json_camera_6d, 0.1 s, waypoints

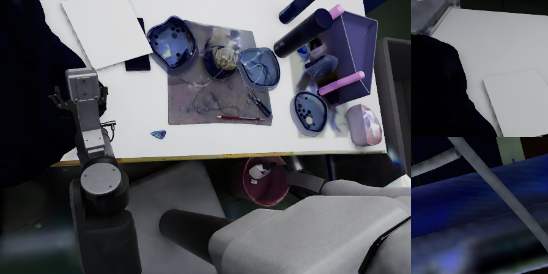R 279 -59 1219, -29 -88 37, -80 2 -60, 39. L -267 -100 638, -41 -70 58, 90 -21 39, 70. Camera 849, 36 -17 -92
{"right": {"position": [0.279, -0.059, 1.219], "rotation": [-0.522, 0.467, 0.714, -0.802, 0.016, -0.597], "gripper": 0.039}, "left": {"position": [-0.267, -0.100, 0.638], "rotation": [0.154, -0.681, -0.716, 0.898, -0.206, 0.389], "gripper": 0.070}}

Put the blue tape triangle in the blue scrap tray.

{"right": {"position": [0.270, -0.035, 1.201], "rotation": [-0.512, 0.514, 0.688, -0.767, 0.087, -0.636], "gripper": 0.039}, "left": {"position": [-0.267, -0.100, 0.638], "rotation": [0.154, -0.681, -0.716, 0.898, -0.206, 0.389], "gripper": 0.070}}
